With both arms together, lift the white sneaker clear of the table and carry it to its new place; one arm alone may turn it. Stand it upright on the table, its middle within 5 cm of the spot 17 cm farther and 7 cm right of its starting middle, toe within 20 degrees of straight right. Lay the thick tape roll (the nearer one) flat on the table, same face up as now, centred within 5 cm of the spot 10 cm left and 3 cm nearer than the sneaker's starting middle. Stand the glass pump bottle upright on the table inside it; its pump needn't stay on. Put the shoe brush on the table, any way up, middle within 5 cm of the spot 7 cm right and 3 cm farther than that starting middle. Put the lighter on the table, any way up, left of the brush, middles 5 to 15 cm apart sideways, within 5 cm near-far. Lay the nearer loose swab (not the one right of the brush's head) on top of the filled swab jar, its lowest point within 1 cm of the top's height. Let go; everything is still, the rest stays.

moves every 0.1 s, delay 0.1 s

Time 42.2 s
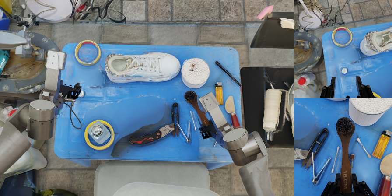C576 R555811303481591538589500546025e593730206 L445777329510582556598500482044e390703232

R471500509500492501490
R461500512501488500490
R448500516501485500490
R441500519500484500490
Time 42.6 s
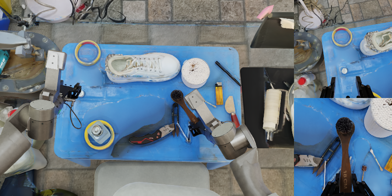C576 R543812306476591535583500556025e591732213 L445777329510582556598500482044e390703232

R440499520500483500490
R443498521501483500490
R456502517501487500490
R467506514501491500490
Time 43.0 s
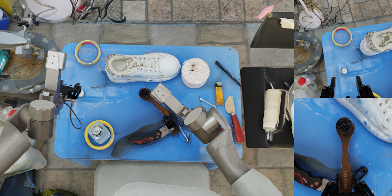C576 R521812313469591528568501573025e585734228 L445777329510582556598500482044e390703232

R483515507501495500490
R493519503
R501519500
R500513500
